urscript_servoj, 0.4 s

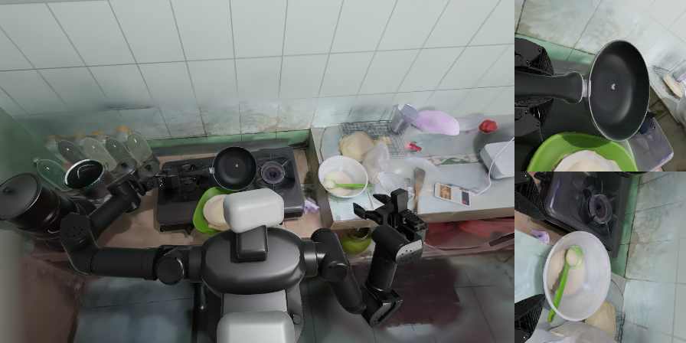R joints 23 -24 -72 -151 5 75 97, 264 -456 400, 76 28 -59, 34 -94 -1, 92. L joints 59 95 39 -105 27 -22 -24, 477 244 314, 47 -73 -50, -78 -8 -63, 27. Camera -180 -3 1395, 51 -3 -86, -5 -100 0
servoj([0.3932, -0.4184, -1.2525, -2.6338, 0.0898, 1.3121, 1.6846]) # right
rq_move(0) # right
servoj([1.0376, 1.6530, 0.6767, -1.8347, 0.4688, -0.3794, -0.4113]) # left
rq_move(181) # left

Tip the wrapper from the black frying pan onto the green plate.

servoj([1.0210, 1.7290, 0.6904, -1.8617, 0.6317, -0.2508, -0.5007]) # left
rq_move(255) # left
